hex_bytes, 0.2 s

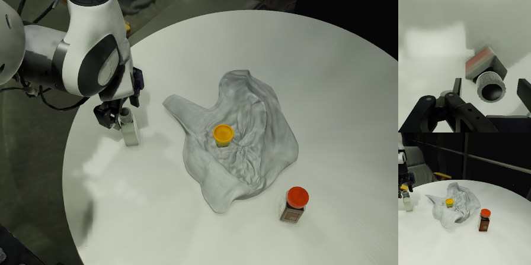R -172 771 515, 1 100 -1, 49 0 87, 67. Camera 873, 0 85 52, 100 0 0

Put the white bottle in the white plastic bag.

7FD7FE806800800800B38
